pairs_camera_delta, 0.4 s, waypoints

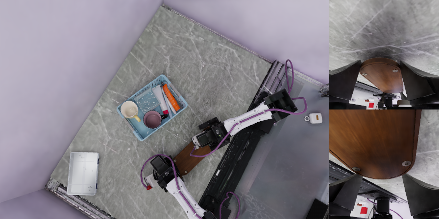R 273 114 1210, 5 17 98, -46 -87 17, 88. L 48 294 1174, 0 18 98, -47 -87 16, 88. Camera 1233, 1 -17 -99

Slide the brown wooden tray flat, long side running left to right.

R: position x=-25 y=-46 z=+0 rotation rx=-0.1 ry=-5.0 rz=-12.7 | L: position x=+20 y=-9 z=-3 rotation rx=+0.8 ry=-2.4 rz=-12.3
